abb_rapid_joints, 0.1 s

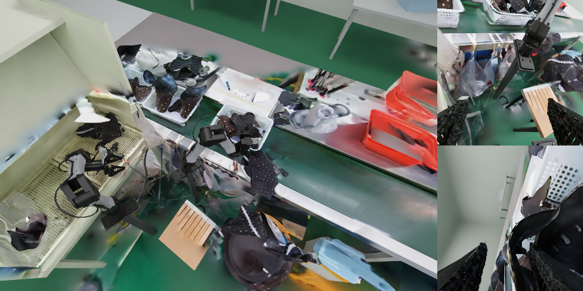R joints -115 119 51 57 -65 70, -50 -694 177, 63 -77 -9, -20 -5 -98, 50. L joints -5 82 59 -84 60 89, 172 70 251, -23 -85 -48, -95 8 31, 94. Camera -562 -57 1315, 40 -31 -86, -61 -80 0
T_ROB_R: MoveAbsJ [-115.1,119.4,51.2,57.4,-64.6,69.7], vmax, fine, tool0;
T_ROB_R: g_MoveTo 49.8;
T_ROB_L: MoveAbsJ [-4.6,82.2,59.4,-84.2,60.1,89.0], vmax, fine, tool0;
T_ROB_L: g_MoveTo 93.6;

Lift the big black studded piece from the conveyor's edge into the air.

T_ROB_R: MoveAbsJ [-116.5,118.6,50.4,56.4,-66.5,68.8], vmax, fine, tool0;
T_ROB_R: g_MoveTo 50.1;
T_ROB_L: g_MoveTo 94.0;
